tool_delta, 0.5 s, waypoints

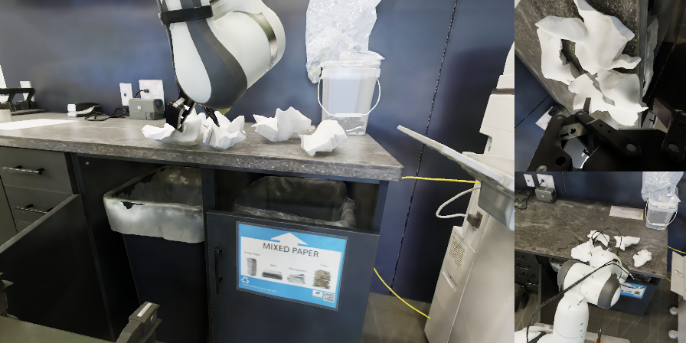R -163 67 625, -29 68 68, -42 55 -73, 88. Camera 151, 1 31 95, 100 -2 0

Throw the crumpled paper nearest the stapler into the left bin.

R505498538500501499460
